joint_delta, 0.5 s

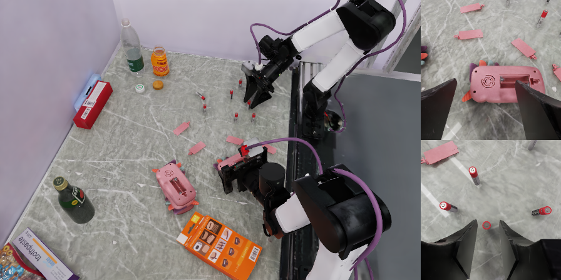R joints -34 73 21 -23 -56 -72, 220 -304 37, 58 61 -54, 72 -69 0, 33. L joints -58 103 22 66 -8 -2, 234 -23 65, 64 -73 -24, -75 -66 0, 85. Camera 216 461 850, 10 -58 -81, -98 -19 1

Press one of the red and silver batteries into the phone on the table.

R500500500500500500467 L497507498514497497460
